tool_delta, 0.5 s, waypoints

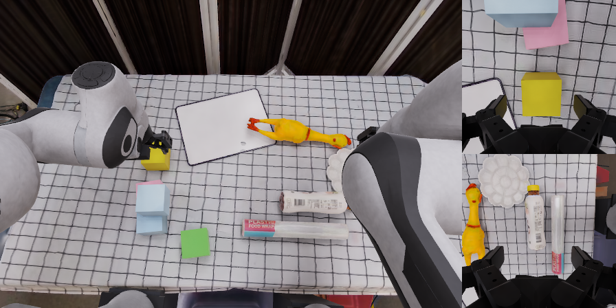R 260 525 155, 0 100 -1, -8 -1 -100, 85. L -220 700 286, 1 100 -1, -100 1 -2, 85. Camera 833, 1 93 37, 100 -1 0

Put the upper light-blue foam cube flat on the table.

L572490465500499499500
